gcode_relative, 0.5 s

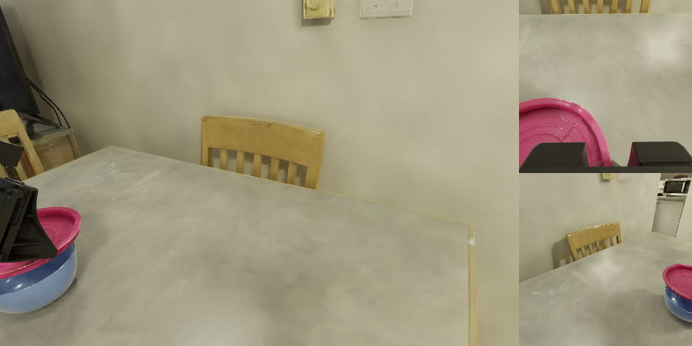R 428 -8 125, 78 -2 -62, -2 -100 0, 8. Camera 283 -486 423, 76 48 -45, 51 -86 -6

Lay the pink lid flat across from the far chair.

G91 G1 X44.6 Y-12.6 Z-1.1 A0.1 B0.0 C-2.0 S0.0
